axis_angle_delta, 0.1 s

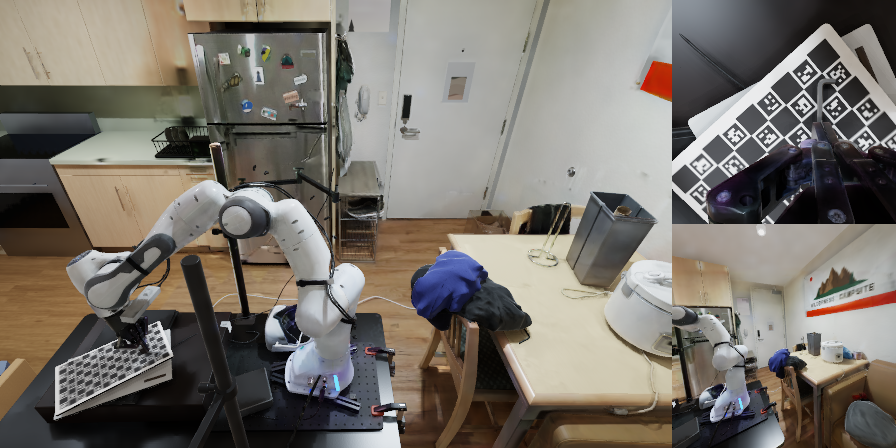R 15 582 132, -11 -26 -96, -99 12 8, 3. Camera -669 11 1017, 84 -3 -54, -3 -100 0

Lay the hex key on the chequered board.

position: 0.6 0.2 -0.4; rotation: -0.47 -0.54 -0.70 2.2; gripper: 0.2
